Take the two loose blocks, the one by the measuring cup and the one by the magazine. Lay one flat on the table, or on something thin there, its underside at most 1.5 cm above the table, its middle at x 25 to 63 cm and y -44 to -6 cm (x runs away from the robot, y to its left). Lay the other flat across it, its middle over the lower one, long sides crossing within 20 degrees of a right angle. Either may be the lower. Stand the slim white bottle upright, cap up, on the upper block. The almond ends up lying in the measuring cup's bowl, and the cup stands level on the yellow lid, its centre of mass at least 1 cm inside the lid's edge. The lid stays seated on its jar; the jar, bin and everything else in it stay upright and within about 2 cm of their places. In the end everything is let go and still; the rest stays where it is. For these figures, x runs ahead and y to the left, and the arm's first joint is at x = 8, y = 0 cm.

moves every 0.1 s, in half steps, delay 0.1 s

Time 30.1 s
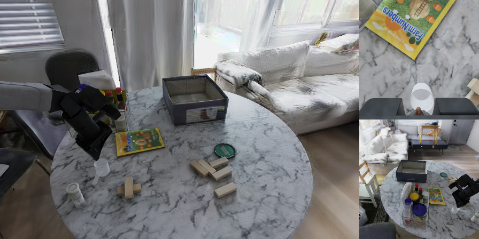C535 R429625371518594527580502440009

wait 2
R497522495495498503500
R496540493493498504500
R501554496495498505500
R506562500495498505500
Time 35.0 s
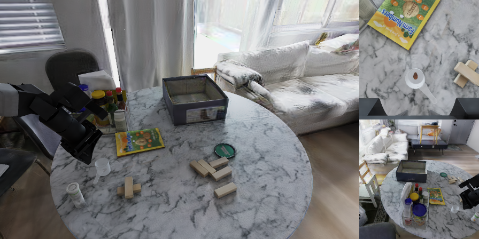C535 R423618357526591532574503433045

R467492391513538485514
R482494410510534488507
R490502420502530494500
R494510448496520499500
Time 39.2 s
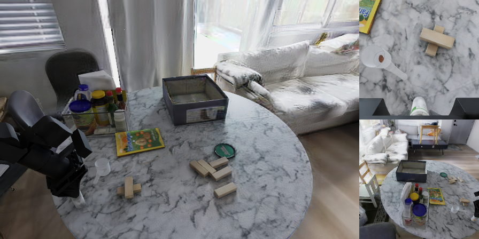C535 R423628341539588528556501417030

R502498501500500500470
R502498501500500500470
R512468510506500493490
R522440519512500489490
R541416530512498489490
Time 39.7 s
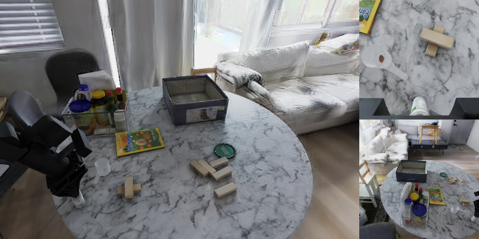C535 R424626342540587529556502417030

R555402539509498490490
R580426541503496497490
R593462539495494505490
R605494534491490508490
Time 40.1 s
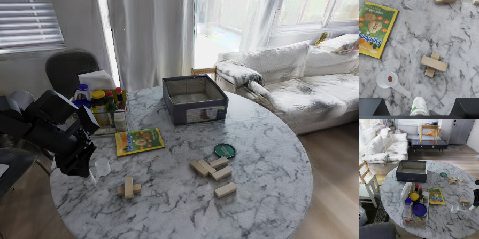C535 R437612349542585531557502418030

R613502534495488505490
R605502532500488500490
R592504526500488500490
R557516512499488502490
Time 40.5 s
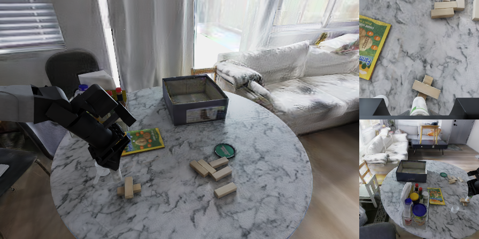C535 R455613354540587531559501420030

R534528499499490504490
R514524496499492504490
R508514500
R505506504
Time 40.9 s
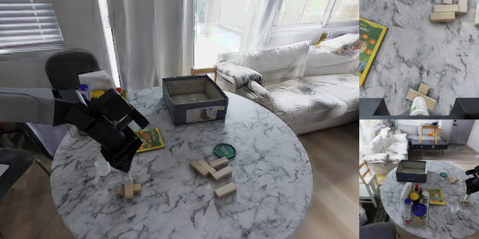C535 R459616354537588531562502422030

R503504503
R505504504
R506504502
R504504501
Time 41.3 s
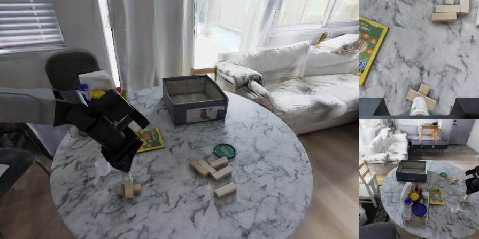C535 R459616354536588532563502422030

hold
hold
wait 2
R495512496498502501490
R490526493496502505490
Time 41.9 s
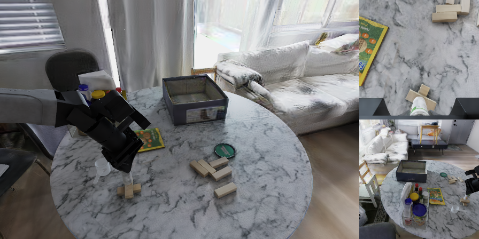C535 R459617354536587532563502422030

R495532495497500503490
R497536495498500501490
R492534491
R484532485496502507490
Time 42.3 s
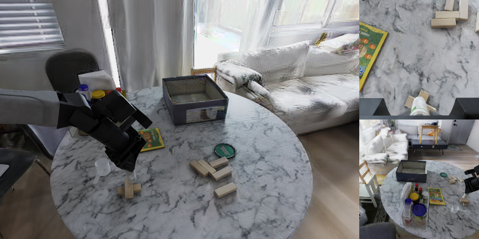C535 R462617356539585534563502423030

R482530484495502509490
R481530486496500507490
R480528488496500507490
R479528488493500509490
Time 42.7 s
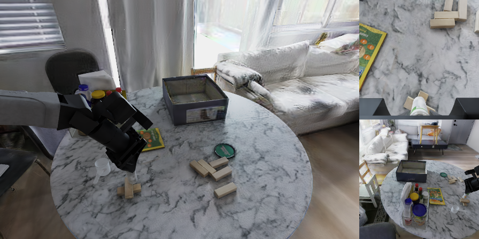C535 R462618355539586534563502422030

R482520491496500507490
R489512495
R491508495
R496502499
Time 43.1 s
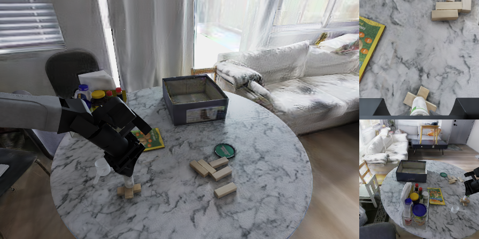C535 R460621354537587532563502422030

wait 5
R498500499500500500531
R498500499500500500531
R498500499500500500528
R504494501501500498507
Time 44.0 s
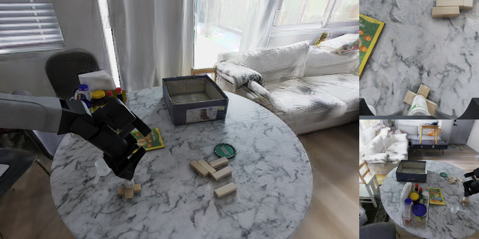C535 R459622353536588532563502422062

R505492504
R504492501
R506492502
R506492502
R514450508505500489500
R523408515511500482500
